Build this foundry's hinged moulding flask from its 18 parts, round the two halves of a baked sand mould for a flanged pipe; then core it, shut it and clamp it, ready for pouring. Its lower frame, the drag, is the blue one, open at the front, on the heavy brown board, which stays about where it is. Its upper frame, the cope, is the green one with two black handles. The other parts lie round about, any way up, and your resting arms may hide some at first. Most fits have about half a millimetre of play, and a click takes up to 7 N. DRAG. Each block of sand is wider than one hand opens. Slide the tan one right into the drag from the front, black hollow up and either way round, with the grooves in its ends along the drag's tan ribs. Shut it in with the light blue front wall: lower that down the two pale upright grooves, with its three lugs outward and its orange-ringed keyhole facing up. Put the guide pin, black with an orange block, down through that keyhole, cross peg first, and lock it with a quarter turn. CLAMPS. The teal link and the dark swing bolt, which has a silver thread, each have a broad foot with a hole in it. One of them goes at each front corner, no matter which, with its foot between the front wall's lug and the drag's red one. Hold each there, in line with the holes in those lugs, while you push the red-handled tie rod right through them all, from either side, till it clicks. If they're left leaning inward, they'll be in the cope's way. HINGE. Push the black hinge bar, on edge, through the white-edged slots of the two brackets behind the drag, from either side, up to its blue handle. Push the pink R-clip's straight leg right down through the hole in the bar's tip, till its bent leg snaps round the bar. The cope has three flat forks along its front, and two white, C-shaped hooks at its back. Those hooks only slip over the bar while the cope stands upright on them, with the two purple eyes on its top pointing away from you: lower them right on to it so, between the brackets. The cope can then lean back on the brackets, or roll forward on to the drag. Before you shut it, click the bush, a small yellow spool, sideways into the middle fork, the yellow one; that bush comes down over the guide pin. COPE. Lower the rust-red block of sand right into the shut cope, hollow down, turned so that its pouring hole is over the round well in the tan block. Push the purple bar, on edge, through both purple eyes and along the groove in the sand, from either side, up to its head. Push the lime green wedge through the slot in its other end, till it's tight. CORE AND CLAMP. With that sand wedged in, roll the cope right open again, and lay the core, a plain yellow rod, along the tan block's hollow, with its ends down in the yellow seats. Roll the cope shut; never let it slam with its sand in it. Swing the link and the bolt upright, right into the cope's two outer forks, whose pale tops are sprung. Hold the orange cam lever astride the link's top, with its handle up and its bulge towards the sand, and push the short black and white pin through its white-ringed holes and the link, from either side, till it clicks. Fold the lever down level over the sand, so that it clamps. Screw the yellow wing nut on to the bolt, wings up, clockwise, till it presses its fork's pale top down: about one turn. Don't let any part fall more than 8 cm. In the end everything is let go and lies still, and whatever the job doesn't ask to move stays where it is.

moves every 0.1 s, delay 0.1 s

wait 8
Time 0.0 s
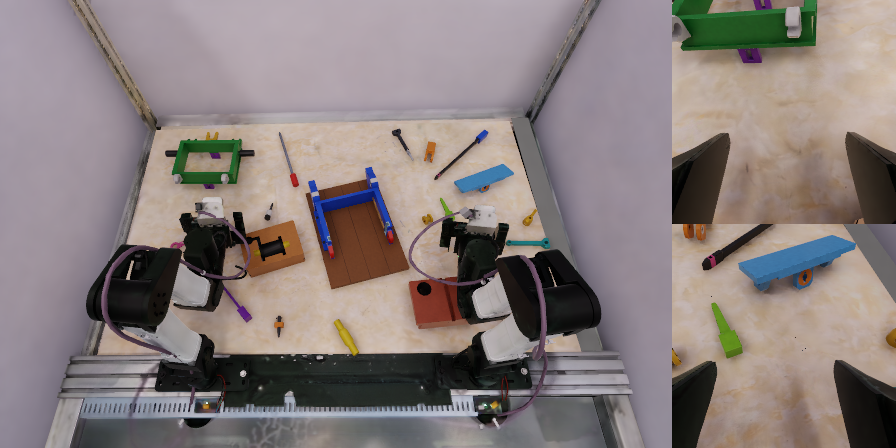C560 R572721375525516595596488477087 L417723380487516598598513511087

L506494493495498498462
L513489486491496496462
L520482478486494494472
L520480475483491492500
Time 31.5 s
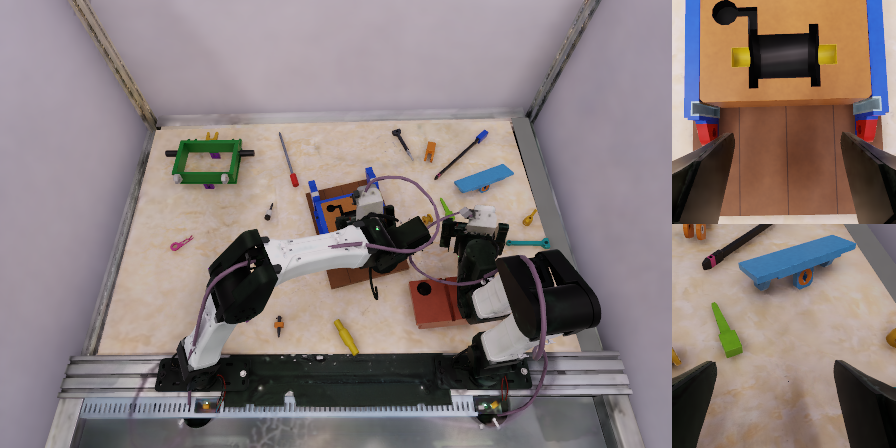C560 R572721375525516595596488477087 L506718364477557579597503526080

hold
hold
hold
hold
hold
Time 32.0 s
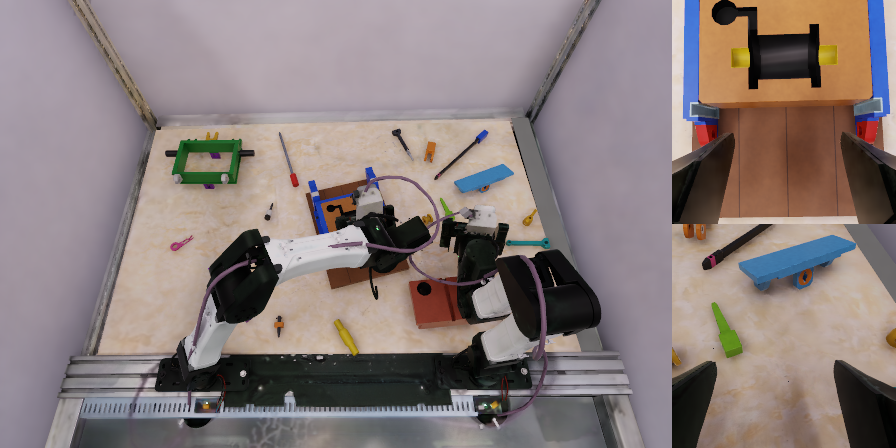C560 R572721375525516595596488477087 L506719364477557579596503526080

hold
hold
hold
hold
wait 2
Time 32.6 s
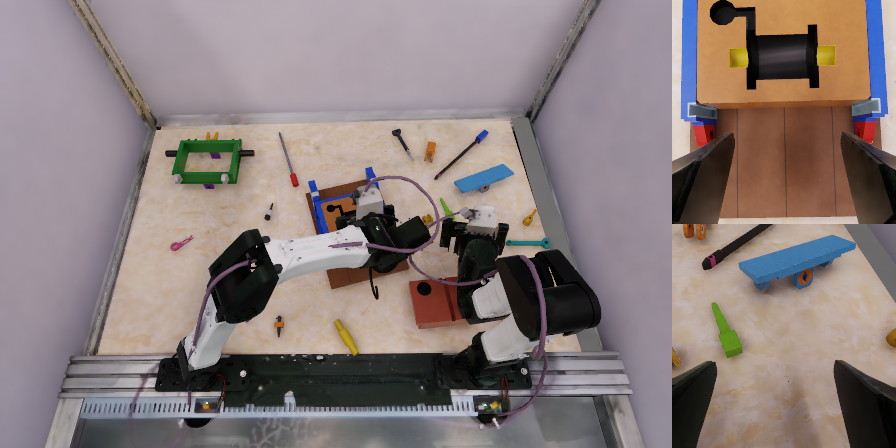C560 R572721375525516595596488477087 L507719364477557579596502526080

hold
hold
R507497509500495501460 L485495498499503501500
R513494517499490502460 L471491496499507501500
R519491525499485503470 L459485495498510500500
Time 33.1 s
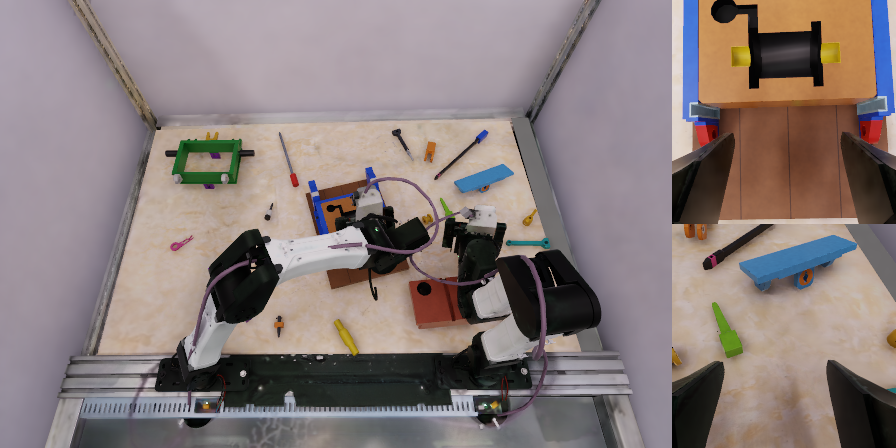C560 R573722375524517596597488478063 L504721364476558578597506525080

R515490531500481503500 L462471497499511495500
R508493532499476503500 L470463500501513491500
R503499530498475503500 L474468499501514492500
R503508529496474504500 L473477496499515495500
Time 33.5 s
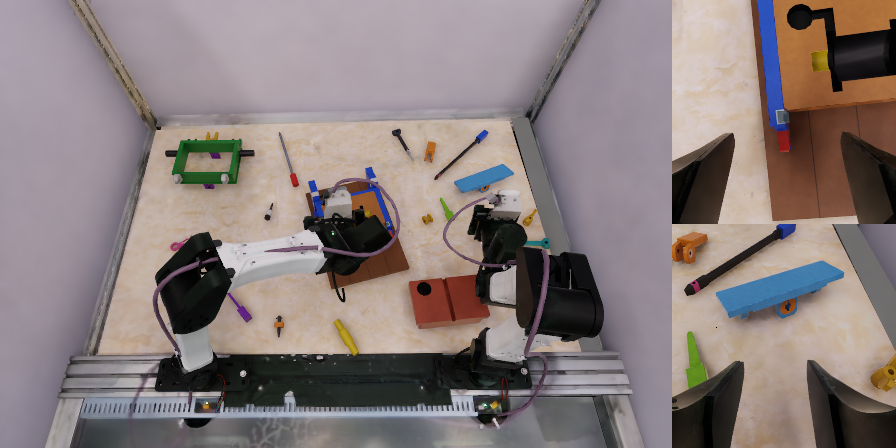C560 R583718384514515598599492487047 L487717361482560578598508517080

R504511527497474504500 L472480496498515496500
R506511527497475504500 L472481495498516496500
R505511524498477503500 L471480494498516496500
R504511523499478503500 L471479494499517496500
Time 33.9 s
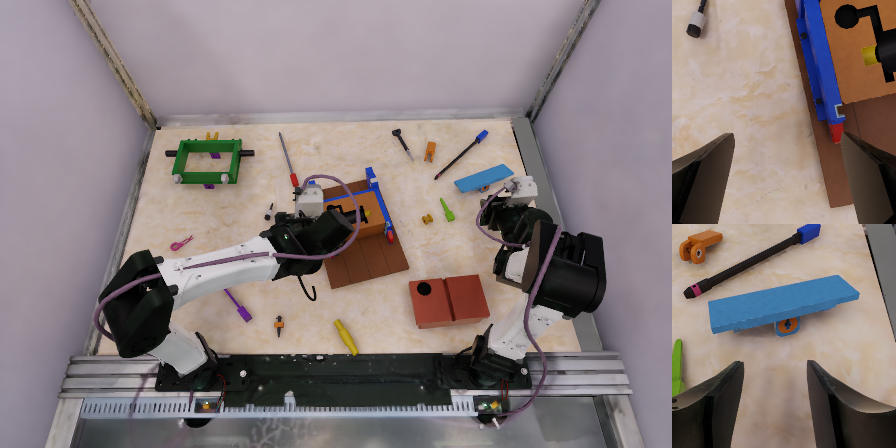C560 R588721393495518598600497506047 L474712359491562578600508506080

R504513521499479503500 L472480494499517496500
R505515518498481503500 L472482494498517497500
R506515516498483503500 L472482493498518497500
R505514514499484502500 L472484492498518498500
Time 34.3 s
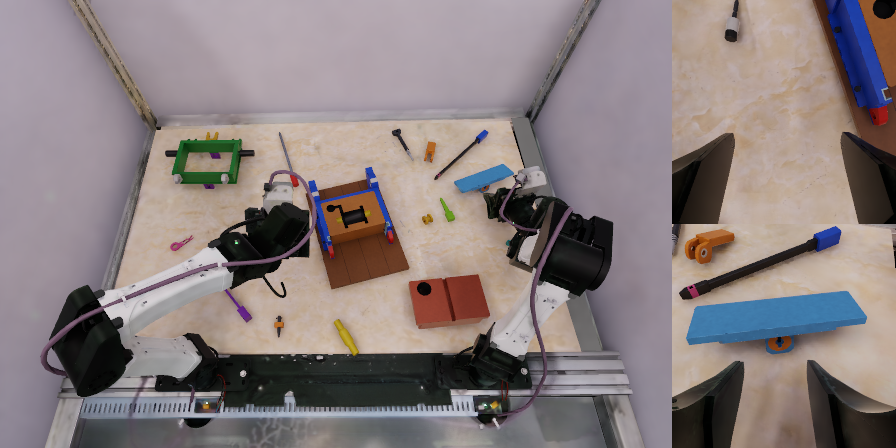C560 R591724400478518596597500522047 L460707357500563578600505495080

R502511508499488502500 L470486490497519499500
R499509503499492501500 L470488488496520500500
R497505499499495501500 L473490487495519500500
R498502499499496500500 L485495488495517500500
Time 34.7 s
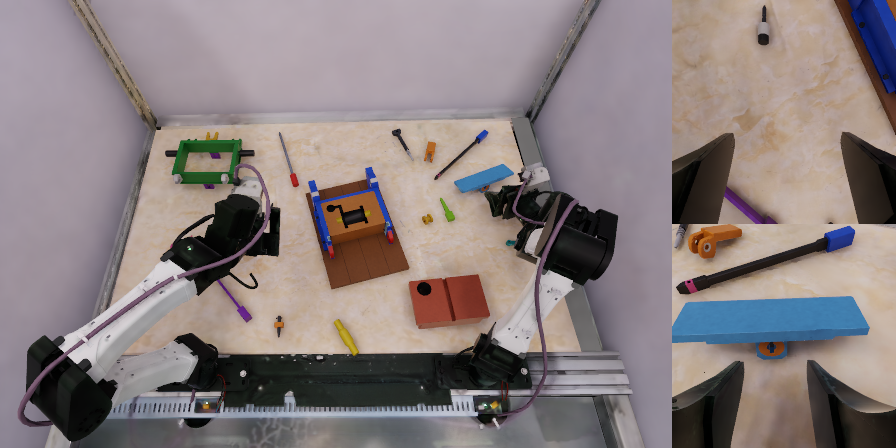C560 R593727403469518593595502531047 L447701356509563577599504485080

R500502500 L491497488495517500500
R501502500 L494497489496516499500
R502502500 L493495491497514498500
R501502500 L494491493499512498500
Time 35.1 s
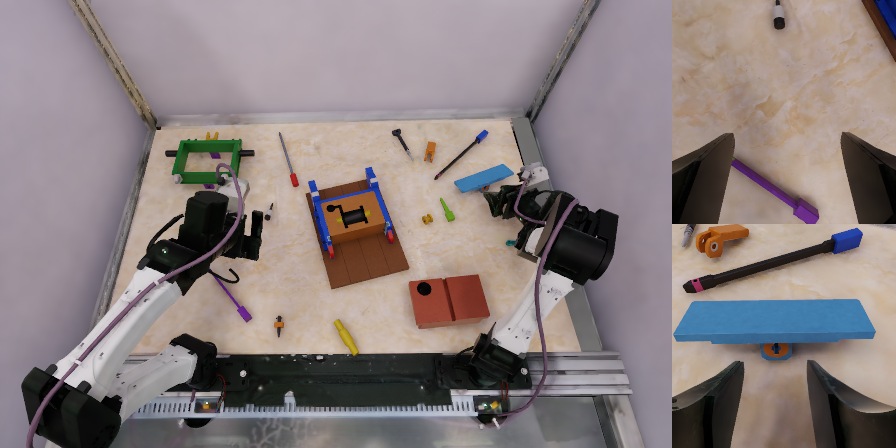C560 R592727403466518592594501534047 L439701354514567573597505477080

R500503499 L499490494500512497500
L502490495500511497500
L502489497501510497500
L502487498502509497500
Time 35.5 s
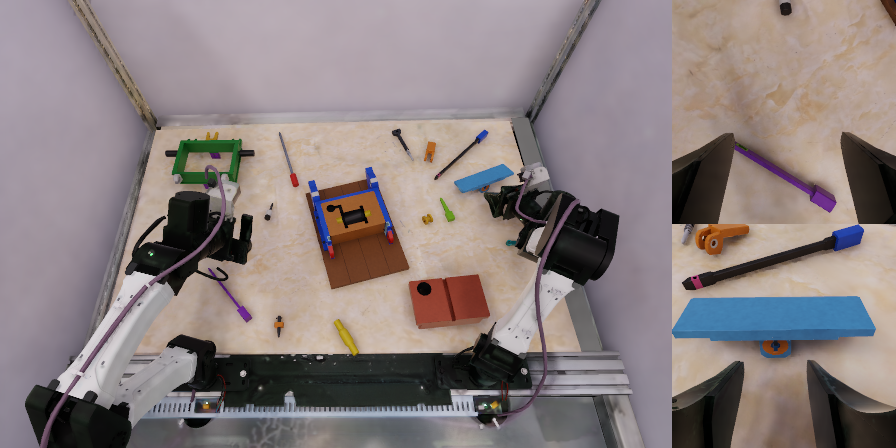C560 R592727403466519592594502534047 L434701352517569570596505471080

L502485500502508497500
L502484500502508496500
L505484502503507496500
L508483503504506496500
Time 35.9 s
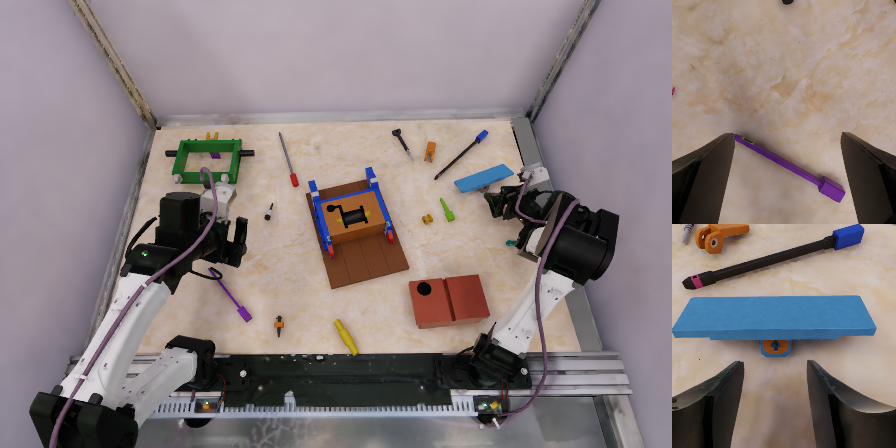C560 R592727403466519592594502534047 L431702351519571568595505468080

L511483504504506496500
L510483504504505496500
L510483504505504496500
L510482505505504496500
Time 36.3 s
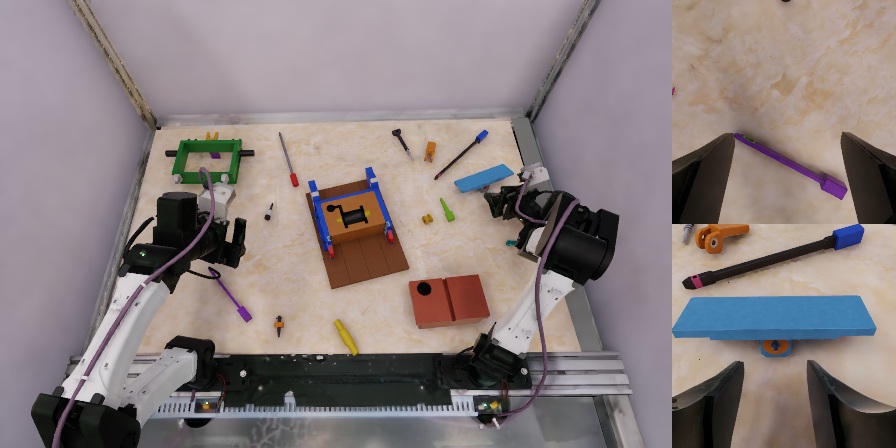C560 R592727403466519592594502534047 L432701350521571567594505466080

L509484504504503496500
L507489503503503497500
L504495501
hold
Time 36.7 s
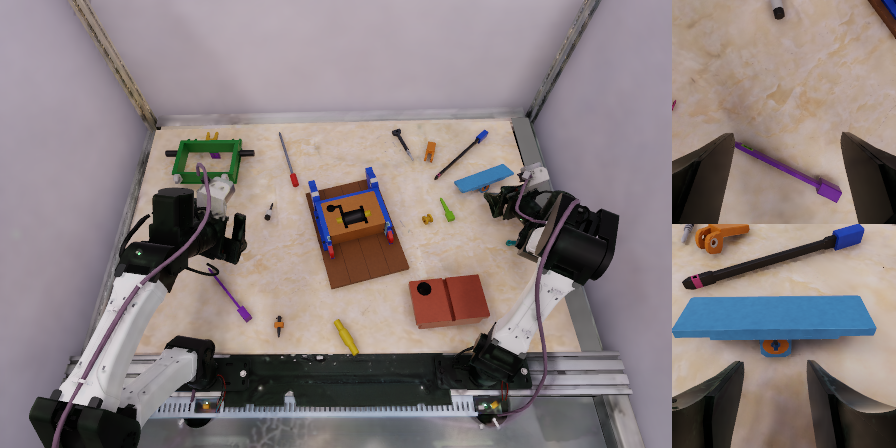C560 R592727403466519592594502534047 L433697351525568569593503464080

hold
hold
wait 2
R497505508
R494509513
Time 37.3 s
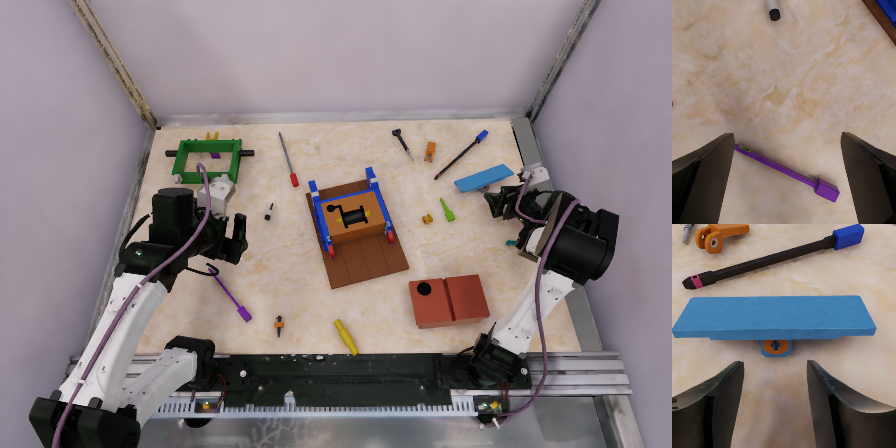C560 R592728403466519592594502534047 L434697351526567569593502463080

R492511517
R492508517501500499500
R493503516
R496500514503501498500
